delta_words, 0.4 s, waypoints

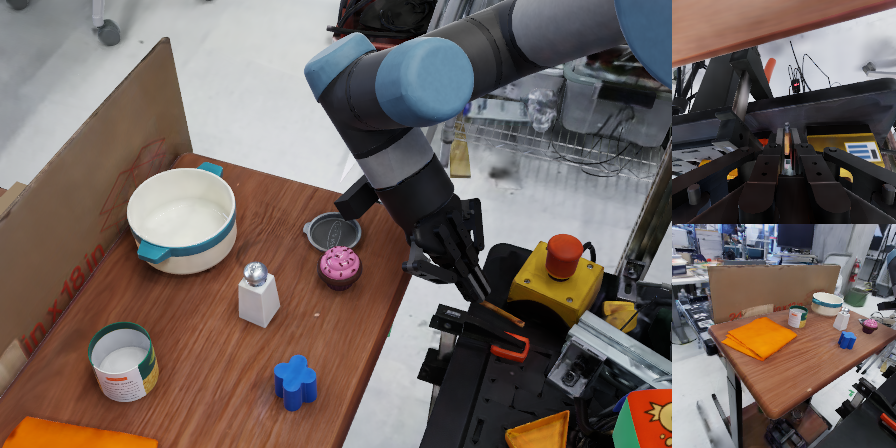R 152 734 574, 52 75 -40, 61 0 80, 5. Camera 764, 0 74 67, 100 0 0

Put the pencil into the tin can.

R left 91 up 70 near 30 tipaway 10 ccw 4 tipleft 18 close 5
